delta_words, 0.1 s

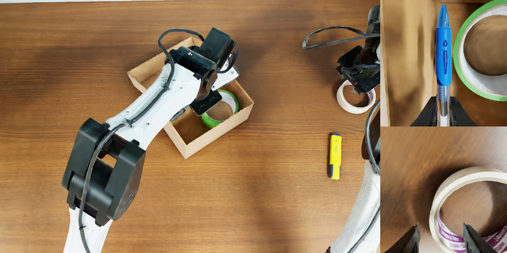R 412 876 455, 5 99 10, 54 6 -84, 38. L 23 828 395, 1 96 28, 62 21 -76, 11. Camera 916, 1 93 36, 100 -1 0

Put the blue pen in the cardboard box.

R right 1 down 15 away 2 tipaway 0 open 2 L left 16 down 20 near 1 ccw 1 tipleft 2 close 11
